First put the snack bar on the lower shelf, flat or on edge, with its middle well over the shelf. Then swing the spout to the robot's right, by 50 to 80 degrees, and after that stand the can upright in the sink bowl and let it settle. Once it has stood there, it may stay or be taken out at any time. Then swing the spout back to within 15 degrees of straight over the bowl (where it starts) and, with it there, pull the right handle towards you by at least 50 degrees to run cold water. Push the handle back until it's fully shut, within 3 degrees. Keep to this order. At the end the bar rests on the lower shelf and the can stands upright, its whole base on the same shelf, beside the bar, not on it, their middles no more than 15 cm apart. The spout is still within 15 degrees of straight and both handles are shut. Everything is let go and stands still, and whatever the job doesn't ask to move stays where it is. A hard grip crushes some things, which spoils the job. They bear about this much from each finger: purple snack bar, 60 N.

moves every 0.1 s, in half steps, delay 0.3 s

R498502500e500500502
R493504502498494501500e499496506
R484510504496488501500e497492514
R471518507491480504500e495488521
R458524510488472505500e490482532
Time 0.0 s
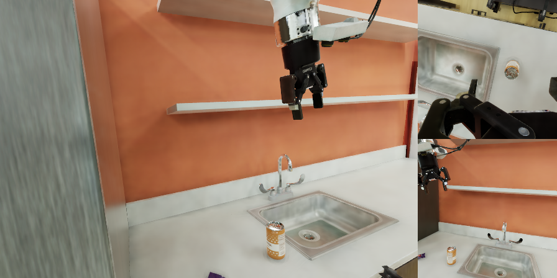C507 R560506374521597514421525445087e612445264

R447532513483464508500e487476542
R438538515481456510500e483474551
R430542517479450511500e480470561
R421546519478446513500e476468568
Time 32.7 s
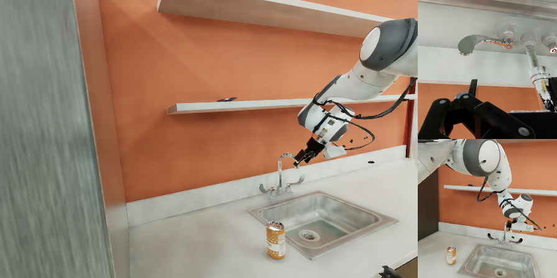C507 R610573504466580550416499445087e617472368

R505500528505488503500
R508500527505490503500
R508500527505490503500
R508500527505488503500
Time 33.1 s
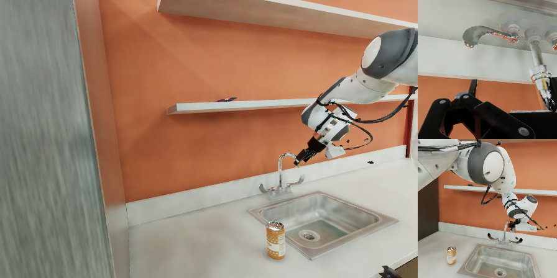C507 R611573508461578549421499439087e620477370

R508500527506488501500
R507500520506492501500
R507500514504494499500
R506500510
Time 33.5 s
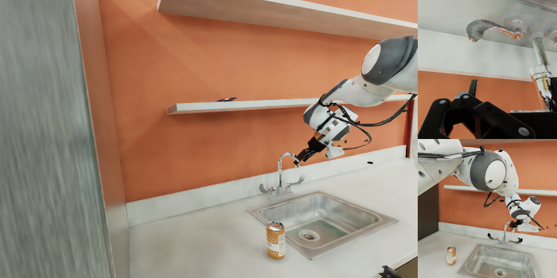C507 R611573511457576548424498435087e621481372

R505500505
R505502503
R505502503
R506502501
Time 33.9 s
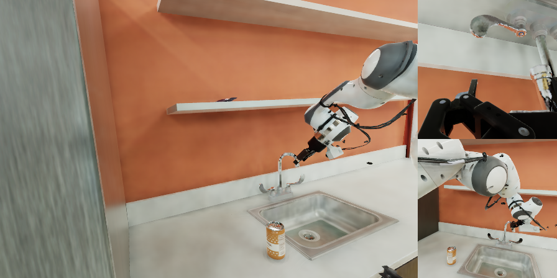C507 R611573513455575549426499433087e622483373

R504502499
R504502499
R504502499
R504502499
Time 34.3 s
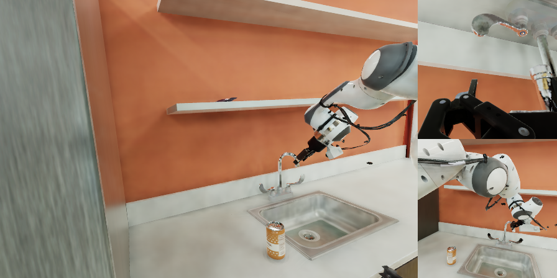C507 R611573514455575549426500433087e622484373

R505502497
R505502497
R505502497
R515494475
R525484453
R534474426
R537464406498504500500
R521460410
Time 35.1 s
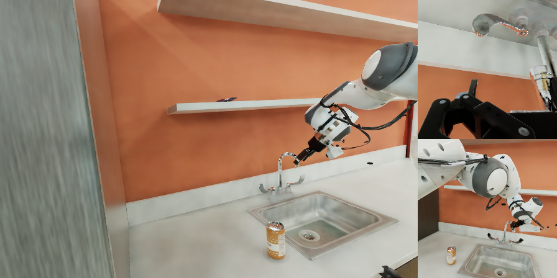C507 R612573513455575549427500432087e623483372

R491464399487506493500
R468470391479510486500
R458478400479510486500
R452484397472516480500
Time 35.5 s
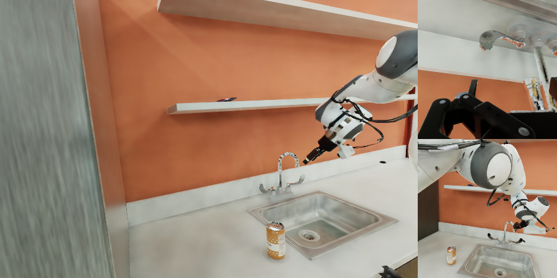C507 R621571505455575549426500432087e626477368

R452488391465520475500
R461490410471518478500
R456488408471518476500
R457488404469520476500
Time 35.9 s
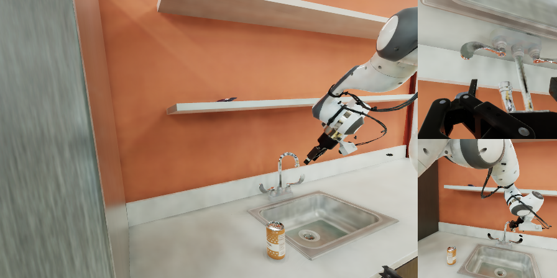C507 R617570494461582542425498433087e622467363

R465490412474518479500
R454490408476514481500
R447490402475512483500
R443490394476512481500
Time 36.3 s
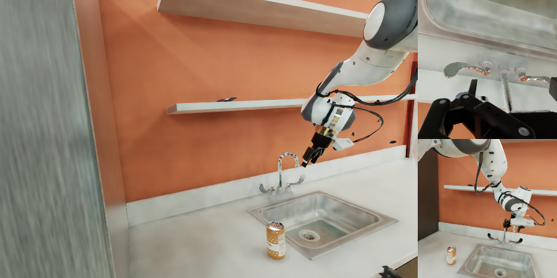C507 R611570485474591531422499438087e612459360

R455486416483510487500
R450486415484506490500
R446488412486504490500
R440492404486502490500
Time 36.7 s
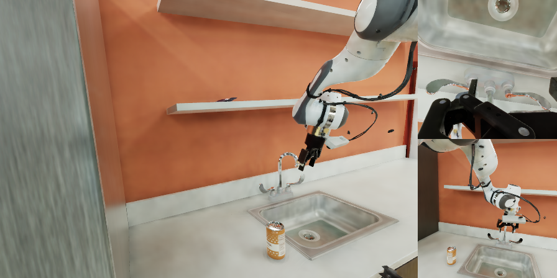C507 R604572475483596521421500439087e605455357

R450490421489504493500
R444490420491500494500
R443490417493496494500
R435494409493494494500
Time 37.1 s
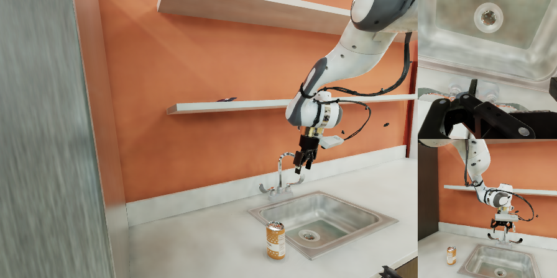C507 R596572466488598515422500437087e600451353

R449490425495498497500
R445490424497498497500
R444490422499496498500
R436494413499492498500
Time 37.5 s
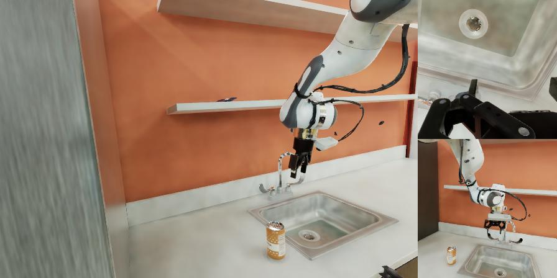C507 R588574458490599510426499433087e597448350

R448492429
R447492426502494499500
R448492423504494499500
R440494412504492501500
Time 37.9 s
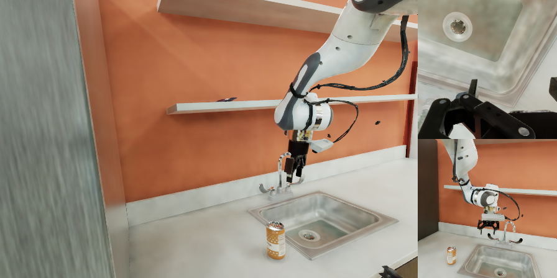C507 R580575449490599507430498428087e594446346

R453492426504494501500
R454492420504492501500
R454492416504492501500
R448494406506490501500
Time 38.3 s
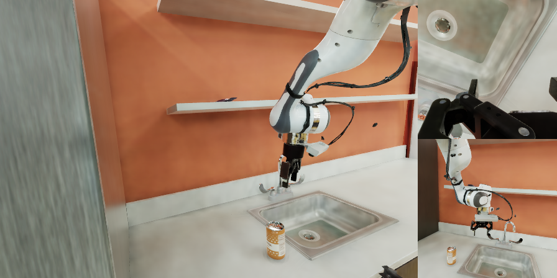C507 R572576441490599506435498424087e593444342

R458492423505494503500
R459492419505492503500
R460492413505492505500
R457494404507492506500
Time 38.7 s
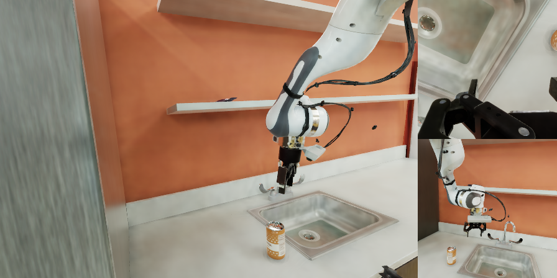C507 R565578432490599505440498420087e591441338

R465492421505494505500
R468492417507494506500
R469490420507494506500
R471492418507496506500
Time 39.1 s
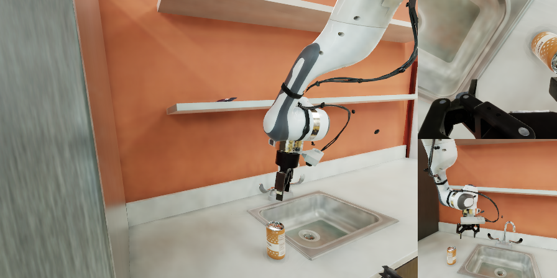C507 R559579422489599505445498416087e590439333

R474492423507496504500
R484490440507498504500
R488488449505500503500
R491488456505502503500
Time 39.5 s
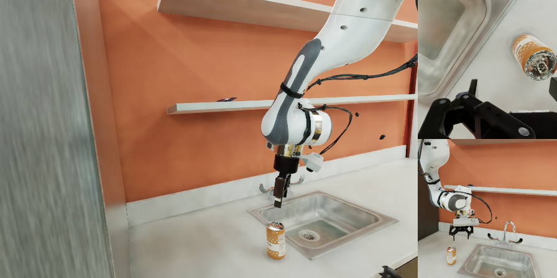C507 R554580413487599505450498413087e589438328

R490488460505502503500
R489490462505502503500
R491490463505502503500
R492490465505502503500
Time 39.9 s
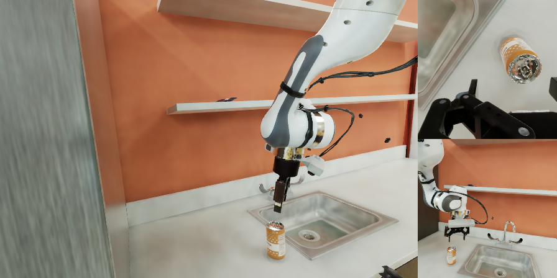C507 R552581407486599505453498412087e588437325

R494490466505502503500
R494490467505502503500
R497488472506504501500
R500488477506504501500
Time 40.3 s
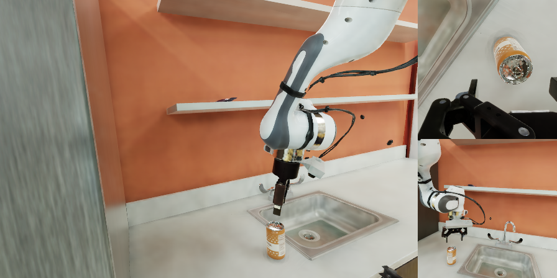C507 R550581404485599505454498411087e588436323

R501488482506504501500
R502488484503506503500
R502488484503506503500
R502488484503506503500
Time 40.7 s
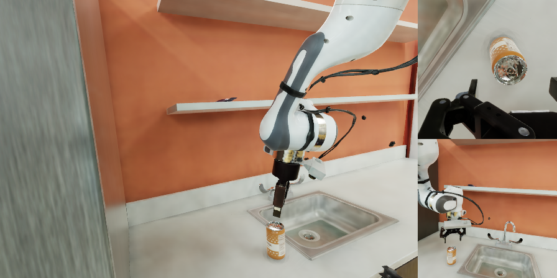C507 R549581402485599506455499411087e587436322

R502490486
R501492490
R501494494
hold
